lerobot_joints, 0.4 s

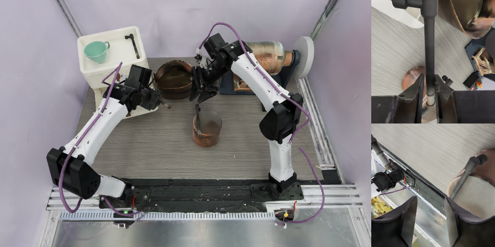R joints 30 118 125 -75 -32 25, 321 -2 227, 0 61 -79, 19 -78 -60, 38. L joints -25 80 77 -50 -11 -78, 330 149 215, 61 -8 -79, 64 -53 55, 11. Camera -175 30 909, 49 2 -87, -4 -100 -4
{"right_j1.pos": 29.9, "right_j2.pos": 118.3, "right_j3.pos": 124.8, "right_j4.pos": -75.1, "right_j5.pos": -32.0, "right_j6.pos": 25.0, "right_grip.pos": 43, "left_j1.pos": -24.8, "left_j2.pos": 80.5, "left_j3.pos": 76.5, "left_j4.pos": -49.8, "left_j5.pos": -10.9, "left_j6.pos": -77.5, "left_grip.pos": 13}

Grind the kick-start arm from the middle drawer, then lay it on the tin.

{"right_j1.pos": 28.2, "right_j2.pos": 120.4, "right_j3.pos": 133.7, "right_j4.pos": -69.4, "right_j5.pos": -48.0, "right_j6.pos": 13.4, "right_grip.pos": 43, "left_j1.pos": -31.0, "left_j2.pos": 73.0, "left_j3.pos": 67.0, "left_j4.pos": -29.7, "left_j5.pos": -5.0, "left_j6.pos": -62.1, "left_grip.pos": 0}
